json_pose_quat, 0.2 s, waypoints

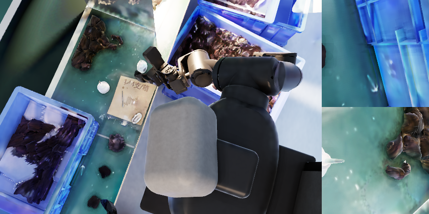R 336 -330 44, 64 -30 -70, -43 -90 0, 66. L 307 253 75, 64 -26 -72, -38 -93 0, 69. Camera 129 35 1084, 7 -21 -98, -94 -33 0
{"right": {"position": [0.336, -0.330, 0.044], "rotation": [0.085, 0.901, -0.201, 0.375], "gripper": 0.066}, "left": {"position": [0.307, 0.253, 0.075], "rotation": [0.071, 0.910, -0.177, 0.368], "gripper": 0.069}}

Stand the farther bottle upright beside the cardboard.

{"right": {"position": [0.312, -0.319, 0.072], "rotation": [0.083, 0.901, -0.202, 0.376]}, "left": {"rotation": [0.072, 0.910, -0.177, 0.368]}}
